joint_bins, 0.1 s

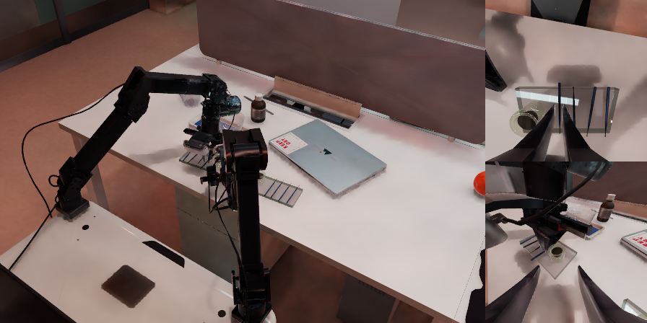R joints 39 118 42 60 -9 -3, 358 29 48, 63 72 -28, 75 -66 0, 58. L joints -23 139 121 -82 6 149, 380 111 23, -23 -2 -97, -12 99 0, 13. Camera -508 -617 940, 65 43 -63, 56 -83 0

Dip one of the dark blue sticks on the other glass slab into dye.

128 128 128 128 128 128 169 128 128 127 129 128 128 0
